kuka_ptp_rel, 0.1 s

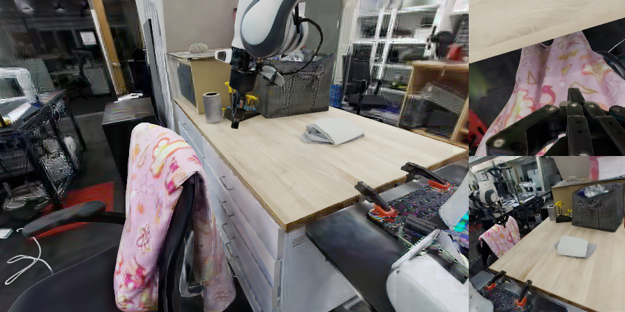R joints 14 12 17 -131 2 156 -44, 501 310 377, 16 17 -97, -94 34 -9, 0. Camera -109 564 629, 81 -33 -48, -41 -91 -7

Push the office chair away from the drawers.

PTP_REL {A1 0.54, A2 3.07, A3 0.17, A4 1.78, A5 -0.92, A6 2.07, A7 -1.41}
GRIP(0.0)
